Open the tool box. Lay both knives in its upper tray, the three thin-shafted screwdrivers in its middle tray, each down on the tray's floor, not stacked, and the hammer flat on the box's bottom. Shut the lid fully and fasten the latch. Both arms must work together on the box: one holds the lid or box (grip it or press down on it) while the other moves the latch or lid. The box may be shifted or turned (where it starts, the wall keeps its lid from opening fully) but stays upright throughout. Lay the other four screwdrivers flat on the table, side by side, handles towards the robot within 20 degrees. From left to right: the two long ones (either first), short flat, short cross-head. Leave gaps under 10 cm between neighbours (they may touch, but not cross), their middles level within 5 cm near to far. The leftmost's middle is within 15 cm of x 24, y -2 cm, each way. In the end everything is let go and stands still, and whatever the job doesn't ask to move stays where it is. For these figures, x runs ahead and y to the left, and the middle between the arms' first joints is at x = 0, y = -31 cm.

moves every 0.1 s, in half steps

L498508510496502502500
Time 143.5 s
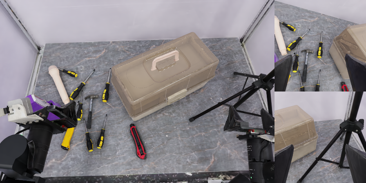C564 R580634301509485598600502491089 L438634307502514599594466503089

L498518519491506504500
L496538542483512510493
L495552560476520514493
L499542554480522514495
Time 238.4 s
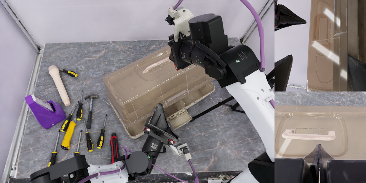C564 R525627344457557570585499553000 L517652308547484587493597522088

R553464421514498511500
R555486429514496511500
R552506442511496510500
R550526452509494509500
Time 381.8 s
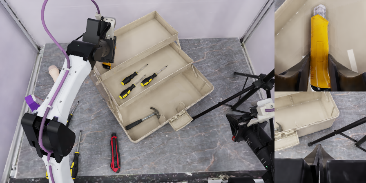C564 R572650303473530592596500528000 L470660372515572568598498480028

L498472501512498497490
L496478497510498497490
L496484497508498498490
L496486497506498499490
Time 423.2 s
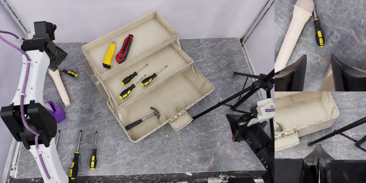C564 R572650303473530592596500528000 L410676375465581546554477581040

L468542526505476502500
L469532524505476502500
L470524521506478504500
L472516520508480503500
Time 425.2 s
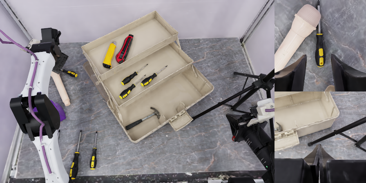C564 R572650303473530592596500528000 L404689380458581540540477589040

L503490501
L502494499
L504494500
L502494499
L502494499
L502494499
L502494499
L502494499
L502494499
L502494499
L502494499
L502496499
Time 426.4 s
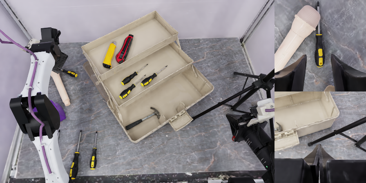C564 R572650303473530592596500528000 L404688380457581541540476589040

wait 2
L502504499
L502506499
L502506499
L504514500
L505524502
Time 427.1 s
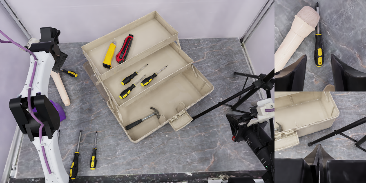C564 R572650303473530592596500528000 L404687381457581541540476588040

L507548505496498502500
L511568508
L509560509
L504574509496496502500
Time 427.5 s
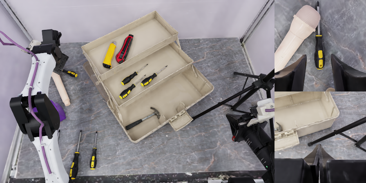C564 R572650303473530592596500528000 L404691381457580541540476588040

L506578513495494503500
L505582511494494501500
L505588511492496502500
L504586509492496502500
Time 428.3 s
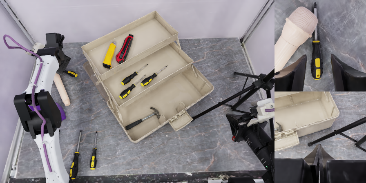C564 R572650303473530592596500528000 L404697384457579542539474588040

L504576500490498503500
L505576497489498501500
L505574497489498501500
L505564497489498501500
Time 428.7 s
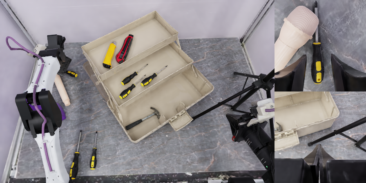C564 R572650303473530592596500528000 L404701384457580542539475589040

L505556497492498502500
L505554497492498502493
L505550497492498502493
L505552496492498502495
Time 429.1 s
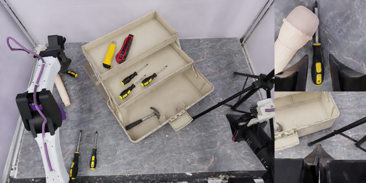C564 R572650303473530592596500528000 L404702385456580541538475589033

L505548496492498502500
L505532496
L502512499
L499502498500498500494
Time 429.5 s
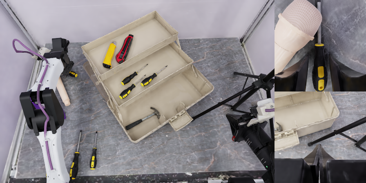C564 R572650303473530592596500528000 L405707384456581539538478590032

L496502497500498500494
L496502497500500500495
hold
hold
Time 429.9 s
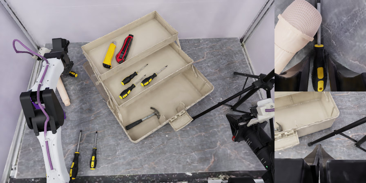C564 R572650303473530592596500528000 L404707385455580539538477590027

L500502496
L500502496497500499473
L502502495497500499473
L500500496497500499482
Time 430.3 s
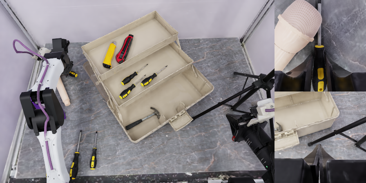C564 R572650303473530592596500528000 L404707385455580539538477590019

L502500495497502499482
L502500495497502499482
L503500496
L503500496
L503500496
L503500496
L503500496
L503500496
L503500496
L503500496
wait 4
L503496501499504498490
L505494502499506498490
L511488508499514498490
L515482513500522500490
L517464516502526499490
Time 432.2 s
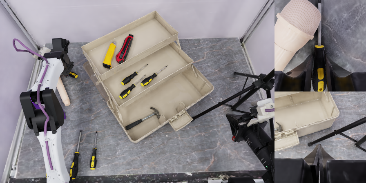C564 R572650303473530592596500528000 L405708384457582539543480588019

L518448518504530498490
L516420519506530499490
L513392523511528499490
L511370515516530501490
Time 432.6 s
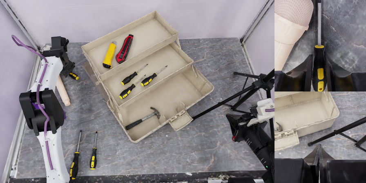C564 R572650303473530592596500528000 L409705382466586538554485583019

L510354506520530504490
L513364481520530506490
L513378458520530508490
L515404448518530509490
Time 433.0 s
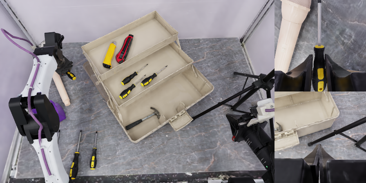C564 R572650303473530592596500528000 L412693373472587541566486574019

L516418455520530510490
L516424464525530510490
L517430461525530510490
L510434484526522508490
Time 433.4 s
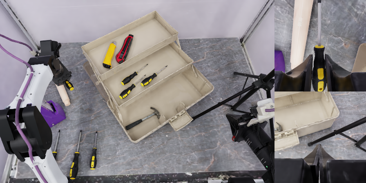C564 R572650303473530592596500528000 L415688359477588542576489564019

L514436487528522507490
L521442483528524507490
L528454460523526507490
L523452478523522507490
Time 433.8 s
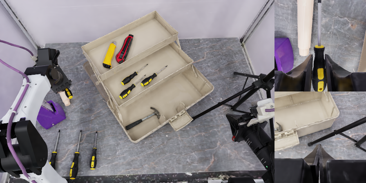C564 R572650303473530592596500528000 L418686349481588544582490556019

L526452485526522508490
L530460484528522507490
L538476464522524505490
L532472478522520505490
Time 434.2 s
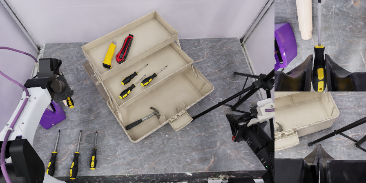C564 R572650303473530592596500528000 L423685338485587546588491546019

L531464485524520504490
L532468483526522503490
L537478462521524503490
L533478476521520503490
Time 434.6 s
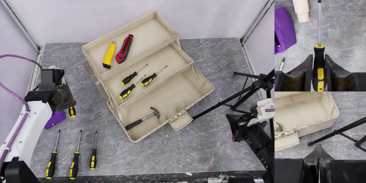C564 R572650303473530592596500528000 L428685328489587548593491537019

L533474480523520502490
L534478475521520503490
L539488457519522502490
L534482475519518502490
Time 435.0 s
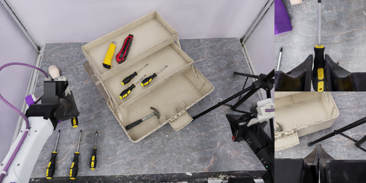C564 R572650303473530592596500528000 L433685318494586550596491527019

L537482476519516502490
L540490472516516501490
L549502454514516502490
L553500448514514502490
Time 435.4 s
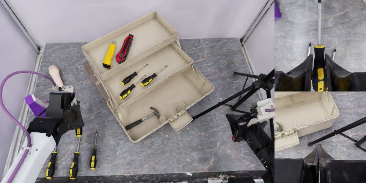C564 R572650303473530592596500528000 L440685309499586551598491516019

L555498452513510500490
L551500458513506500490
L548506457512500501490
L549508454512498501490
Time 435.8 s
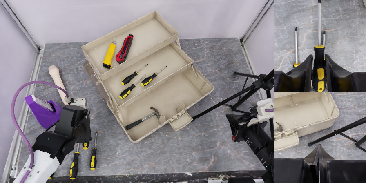C564 R572650303473530592596500528000 L449687298504586551600492504019

L547506455513496498490
L548506457513494498490
L548508457513492498490
L547510460513490498490
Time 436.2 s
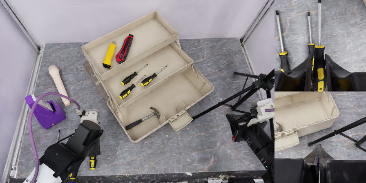C564 R572650303473530592596500528000 L458689287507586551600494495019

L546520467512488497490
L544530477513486496490
L539544497514482493490
L535548512514482493490
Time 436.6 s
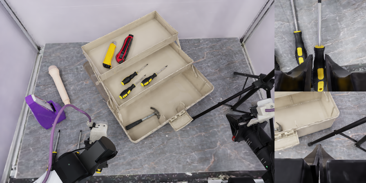C564 R572650303473530592596500528000 L463695278507587549600497492019

L530534530517480490490
L532526538520482486490
L533520537522486485490
L531518536522488485490
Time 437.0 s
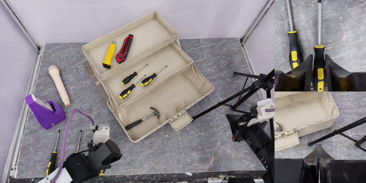C564 R572650303473530592596500528000 L464702278503587549600498496019

L530514535520488486490
L525510534518490487490
L525506534518490487490
L523508534518490487490
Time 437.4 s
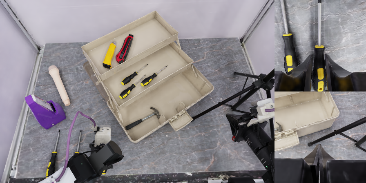C564 R572650303473530592596500528000 L465705278504587550600497496019

L521510530517490490490
L518508529517490490490
L519504531517490490490
L519498531517490490490
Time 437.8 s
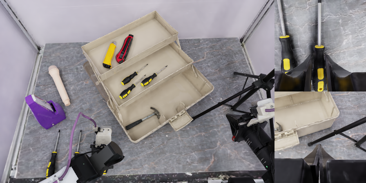C564 R572650303473530592596500528000 L465707279504587550600497497019

L518496529517492490490
L516494528515492490490
L515494526515492490490
L515494526515492490514
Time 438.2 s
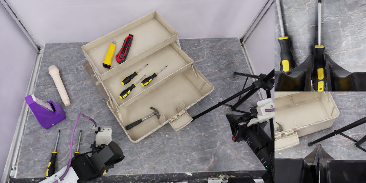C564 R572650303473530592596500528000 L466707279504586551600497497019

L515494526515492490514
L516492524514492491513
L514492520512494492500
L511494515508496494500
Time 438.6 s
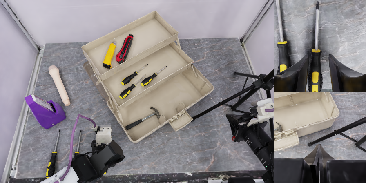C564 R572650303473530592596500528000 L467707281505583555600494500032

L506496508
hold
hold
L498502496
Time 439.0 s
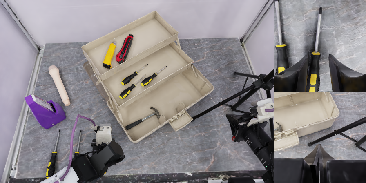C564 R572650303473530592596500528000 L467706282506582557600493501032

L498502496
L498502496
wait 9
R493510499499494498500 L499490498
R487520500499488498500 L499480498
R469546499497474499500 L498450496
R453568500496462497500 L499420498
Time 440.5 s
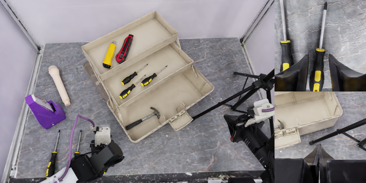C564 R570654302469532590594501533000 L466705281504583555600495501032

R459556502499466498500 L506420504
R456548501501464497500 L501414506502504495500
R453542503505460497500 L487418502500506500500
R453548503504460498500 L483418501500508500500
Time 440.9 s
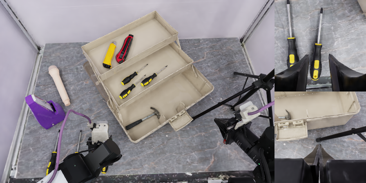C564 R565663302456534583588501547000 L466694281507582557600492499032

R450558502501460497500 L485406514505516497500
R449554500501460497500 L482404522507522497500
R448550498504460498500 L482404527508528498500
R445546491504466498500 L488398530512534497500
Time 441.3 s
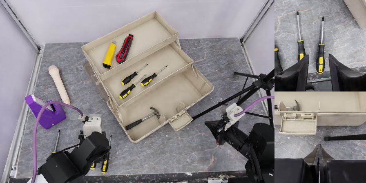C564 R559672302444537574580501560000 L463681285512580559599490494032

R444540485504472500500 L492396530513538496500
R444534480504478500500 L492396530515540495500
R464520489504488500500 L498420523512534497500
R470518488 L500420522513536496500
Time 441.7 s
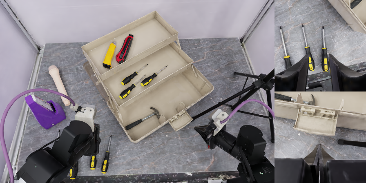C564 R551677299435537566571500570000 L460669289520576561598489481032

R469518486 L502416523513538496500
R461526479 L498396532516538492500
R475522485498506501500 L502412528516532492500
R480522492498512501500 L507414528517536494500
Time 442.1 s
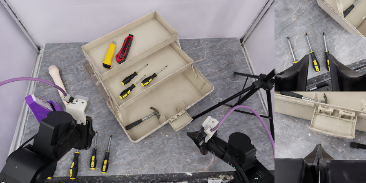C564 R544680295432537563568499573000 L458657292529572563595488470032

R478522491498514501500 L508420525515540495500
R467528482498512501500 L501402535516540492500
R460532477498510501500 L506396555522542490500
R464532484498514501500 L516406561523546489500
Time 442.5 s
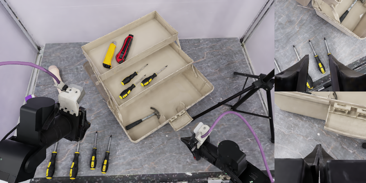C564 R537684290431538562567499575000 L456647298537569562590488459032

R472530491498518501500 L524422559523546491500
R472526498501518502500 L530436568523546491500
R472520507503518505500 L534442577524544491500
R467514509506516508500 L534440586528542489500
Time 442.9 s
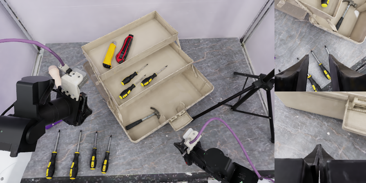C564 R531690287433541562568499574000 L459643308549567556582487445032

R477506513504514509500 L528444568528534489500
R476498518508512512500 L527440576530532488500
R474492524509512514500 L527436580532532487500
R465494524510510515500 L530430599533536486500
